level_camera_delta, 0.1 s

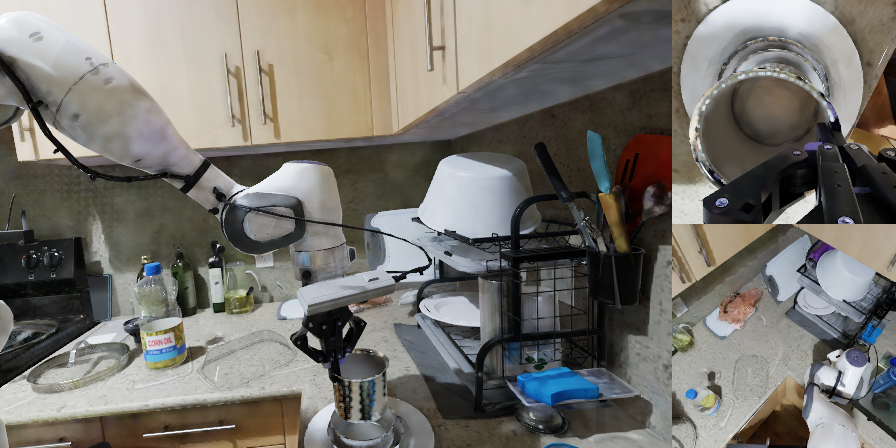R -26 312 555, 4 100 1, -93 5 -37, 3. Camera 457, -1 12 99, 100 8 0

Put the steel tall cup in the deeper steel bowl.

R501501500500500500497
